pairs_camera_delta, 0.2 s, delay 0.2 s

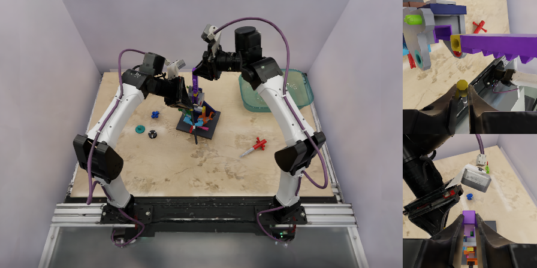R -16 -217 762, -91 -14 38, 32 -83 46, 16. L -43 -105 838, 74 12 67, 67 -7 -73, 13. Camera 954, 0 -48 -87

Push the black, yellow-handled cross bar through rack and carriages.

R: position x=-1 y=-4 z=+5 rotation rx=+1.4 ry=-0.4 rz=+0.1 grip=-16 | L: rotation rx=+0.1 ry=-0.1 rz=+0.0 grip=-13
